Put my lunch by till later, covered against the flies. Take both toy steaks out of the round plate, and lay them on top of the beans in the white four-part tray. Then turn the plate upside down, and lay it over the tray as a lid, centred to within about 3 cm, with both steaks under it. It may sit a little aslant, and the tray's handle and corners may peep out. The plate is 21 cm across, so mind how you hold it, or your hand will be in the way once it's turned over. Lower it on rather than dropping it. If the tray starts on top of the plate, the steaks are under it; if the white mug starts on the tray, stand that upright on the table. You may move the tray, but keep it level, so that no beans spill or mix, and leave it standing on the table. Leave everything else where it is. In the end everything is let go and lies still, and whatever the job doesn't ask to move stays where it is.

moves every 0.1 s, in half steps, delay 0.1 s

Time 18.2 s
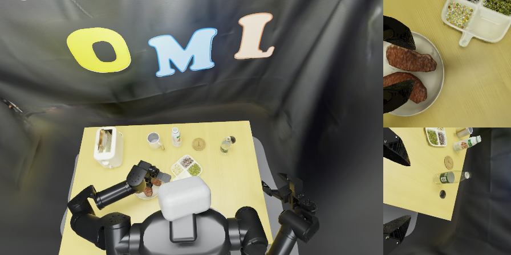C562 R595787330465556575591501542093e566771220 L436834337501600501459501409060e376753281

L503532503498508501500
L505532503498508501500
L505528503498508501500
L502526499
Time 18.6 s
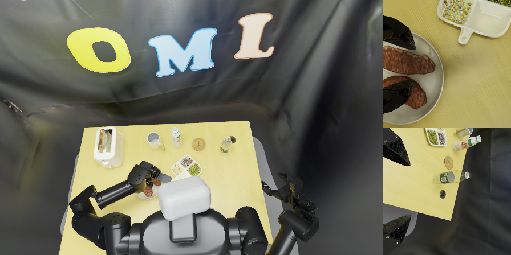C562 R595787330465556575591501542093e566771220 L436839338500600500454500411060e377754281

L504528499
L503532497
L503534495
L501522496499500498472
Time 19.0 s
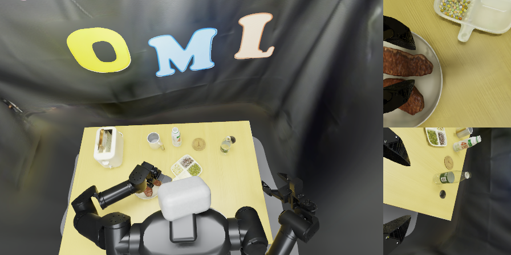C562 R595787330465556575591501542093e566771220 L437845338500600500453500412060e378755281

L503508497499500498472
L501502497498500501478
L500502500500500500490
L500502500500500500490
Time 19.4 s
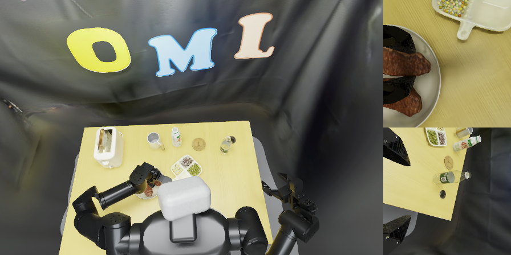C562 R595787330465556575591501542093e566771220 L437846338501600500453500412042e378756281

L499502498500500500490
L499490498
L499478498
L500468500
L502466506
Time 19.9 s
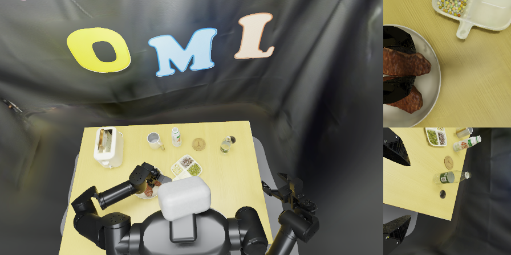C562 R595787330465556575591501542093e566771220 L437843337500600500453500412041e378755281

L501466504
L501466504
L499474504
L501474504
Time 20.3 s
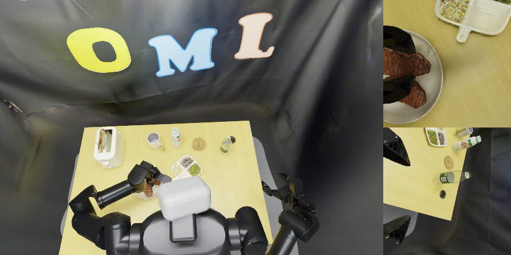C562 R595787330465556575591501542093e566771220 L437837337501600500453500412041e376753281

L501470502
L501466504
L499466504
L499466504
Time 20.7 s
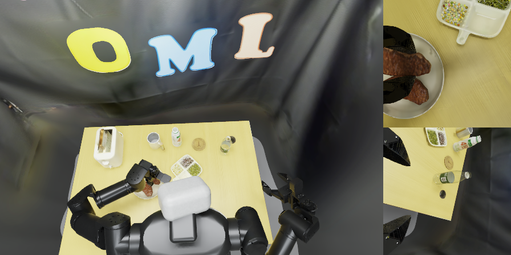C562 R595787330465556575591501542093e566771220 L437832337500600500453500412041e375751281

L501466504
L501474504
L501486504
L499494503e496490508
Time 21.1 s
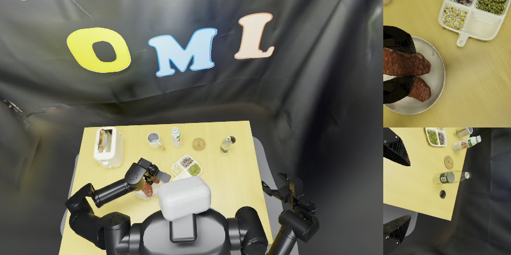C562 R595787330465556575591501542093e566771220 L437828337501600500453500412041e375750282

L501496502e496490508
L499496503
hold
hold
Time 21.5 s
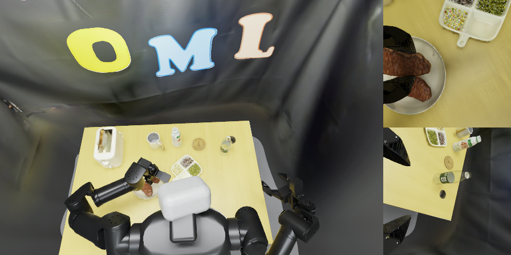C562 R595787330465556575591501542093e566771220 L437827337501600500453500412041e375749284

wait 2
L521504506499506498490e511504513
L576516519498526494490e539514548
L641526534498554492490e577520588
L677524539501572496490e607510616
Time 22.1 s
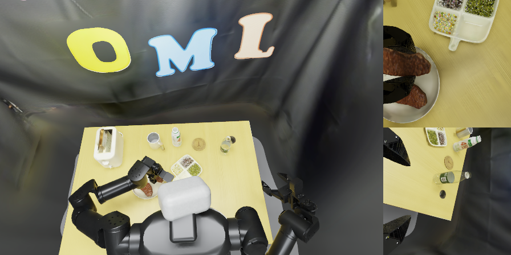C562 R595787330465556575591501542093e566771220 L451830341504600498437501422041e382750292

L672514536503576501490e619492621
L635506527504566507490e609476601
L583502521504542507490e576476566
L531502511504518505490e534486527
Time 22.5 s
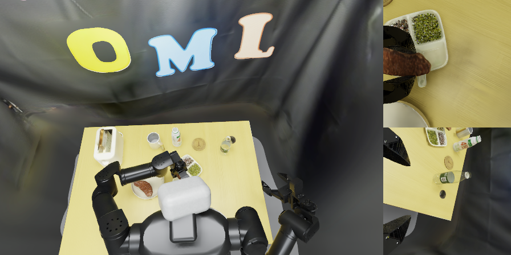C562 R595787330465556575591501542093e566771220 L479832346501600499410501457041e399749309

L504502505
hold
hold
hold
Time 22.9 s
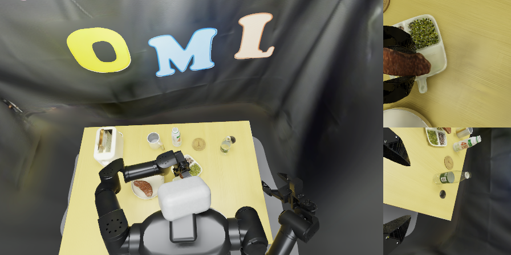C562 R595787330465556575591501542093e566771220 L479832346500600500409500458041e403748311

L502512499
L502524499
L501532497
L501532497498498501490
L503532497
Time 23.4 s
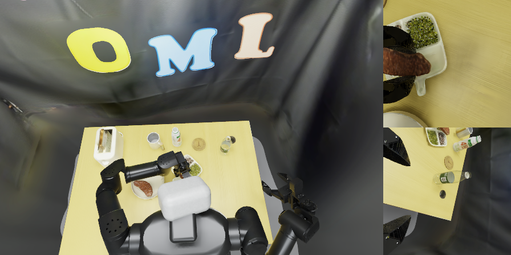C562 R595787330465556575591501542093e566771220 L479837347500600500409500458041e404749311

L503530497
L501524496
L499518496
L499510498500500500514
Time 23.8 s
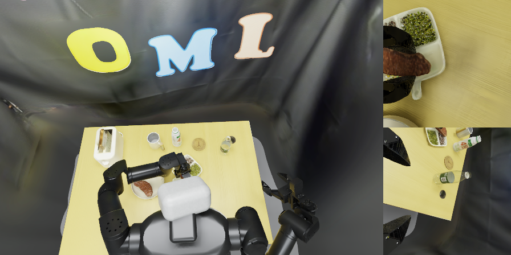C562 R595787330465556575591501542093e566771220 L479842347500600500409500457041e405751311

L501504497500500500506
hold
hold
hold
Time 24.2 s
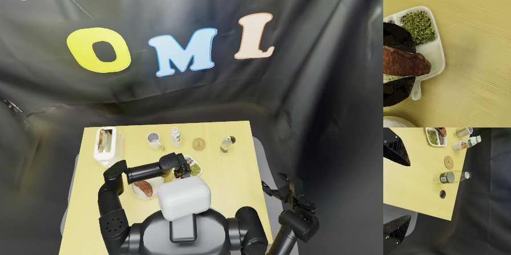C562 R595787330465556575591501542093e566771220 L480842347500600500409500457047e405751311

hold
L501488497
L499476498
L500468500
L497476505
L499476504500500500528
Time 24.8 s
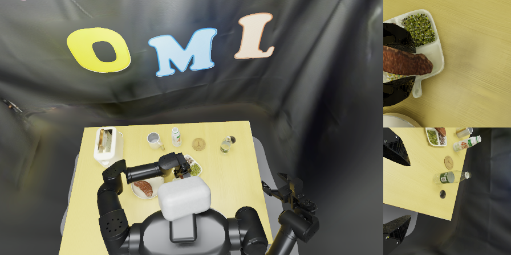C562 R595787330465556575591501542093e566771220 L480838346500600500409500458047e404750311

L497472503500500500528
L497466505500498500522
L497468503500498500508
L499468504
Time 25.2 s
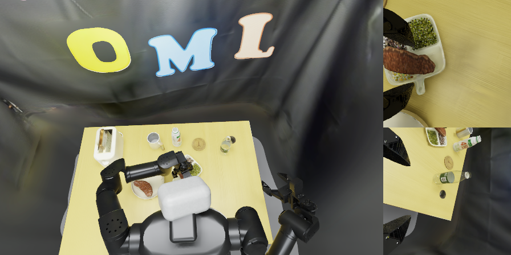C562 R595787330465556575591501542093e566771220 L480832346500600499409500458074e403748312

L499480503
L497490503
L496498501
L497498503
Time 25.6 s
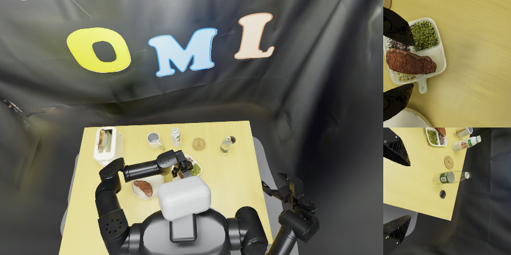C562 R595787330465556575591501542093e566771220 L480830346500600499409500458074e402747312

L497498503
L497498503
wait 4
L485502501e487492498
L444510502503496503500e461472496
L389518496504490507500e427446488
L341522484503482510500e401424473
